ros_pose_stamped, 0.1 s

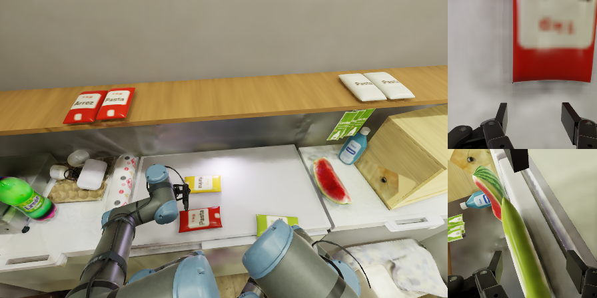R 144 -169 25, 76 -63 -15, 8 33 -94, 66. L 316 277 86, 0 0 -100, -100 -9 0, 57. Camera -97 59 973, 66 -2 -75, -4 -100 0
right_pose: {position: {x: 0.1441, y: -0.1693, z: 0.0246}, orientation: {x: -0.212, y: 0.728, z: -0.541, w: 0.364}}
right_gripper: {position: 0.0656}
left_pose: {position: {x: 0.3155, y: 0.2771, z: 0.0860}, orientation: {x: -0.740, y: 0.673, z: -0.003, w: 0.000}}
left_gripper: {position: 0.0568}

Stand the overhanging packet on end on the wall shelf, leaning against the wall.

right_pose: {position: {x: 0.1645, y: -0.1709, z: 0.0271}, orientation: {x: -0.304, y: 0.647, z: -0.618, w: 0.328}}
right_gripper: {position: 0.0652}
left_pose: {position: {x: 0.3155, y: 0.2772, z: 0.0860}, orientation: {x: -0.740, y: 0.673, z: -0.003, w: 0.000}}
left_gripper: {position: 0.0572}
